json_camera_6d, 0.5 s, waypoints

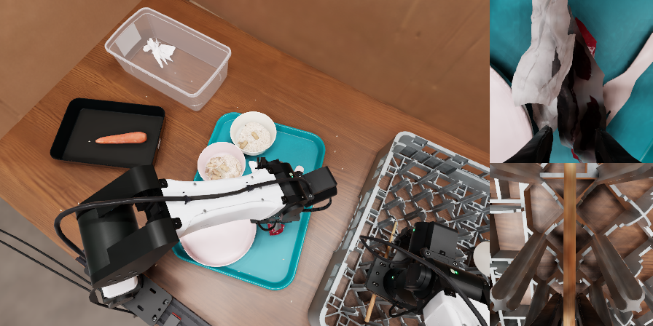R 280 248 650, 3 32 95, 88 45 -18, 7. L 58 108 726, -2 23 97, 100 -5 4, 25. Camera 773, -1 -37 -93
{"right": {"position": [0.280, 0.248, 0.650], "rotation": [0.481, -0.834, 0.270, 0.876, 0.447, -0.179], "gripper": 0.007}, "left": {"position": [0.058, 0.108, 0.726], "rotation": [-0.061, -0.972, 0.226, 0.998, -0.054, 0.037], "gripper": 0.025}}

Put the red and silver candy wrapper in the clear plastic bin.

{"right": {"position": [0.279, 0.250, 0.652], "rotation": [0.482, -0.831, 0.276, 0.876, 0.448, -0.180], "gripper": 0.003}, "left": {"position": [0.051, 0.114, 0.736], "rotation": [-0.058, -0.970, 0.237, 0.996, -0.042, 0.073], "gripper": 0.026}}
